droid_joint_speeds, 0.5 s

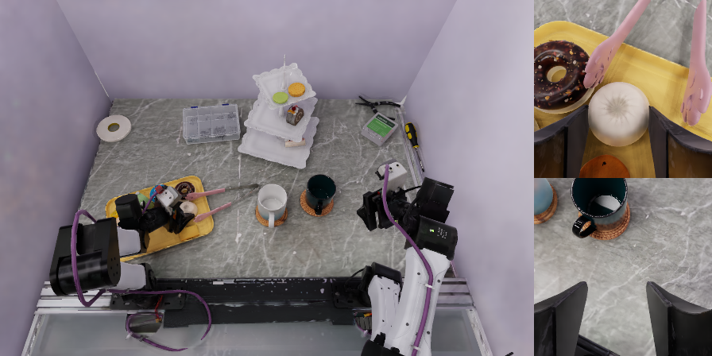R joints -22 36 48 -60 -37 -34, 181 -284 196, 72 36 -59, 45 -89 0, 59. L joints 12 79 6 38 52 29, 256 231 21, 65 -67 -35, -72 -70 0, 53. Camera -183 4 944, 52 -3 -86, -1 -100 2

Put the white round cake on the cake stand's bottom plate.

[0.00, 0.00, 0.00, 0.00, 0.00, 0.00, 0.35, 0.05, -0.58, 0.10, -0.76, 0.05, 0.03, 0.53]
